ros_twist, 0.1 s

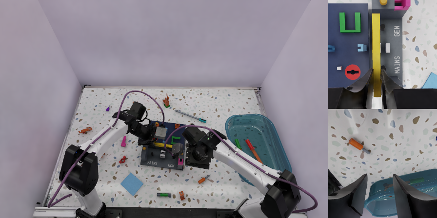R 218 -146 137, 13 8 -99, 99 -11 12, 42. L 303 69 127, -9 -69 -72, -99 13 0, 12. Camera -94 14 996, 56 1 -83, 1 -100 -1

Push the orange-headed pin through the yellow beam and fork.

right_twist: {linear: {x: -0.044, y: 0.011, z: -0.033}, angular: {x: -0.22, y: 0.01, z: 0.44}}
right_gripper: {position: 0.041}
left_twist: {linear: {x: 0.003, y: -0.005, z: -0.080}, angular: {x: 0.04, y: 0.06, z: -0.02}}
left_gripper: {position: 0.000}
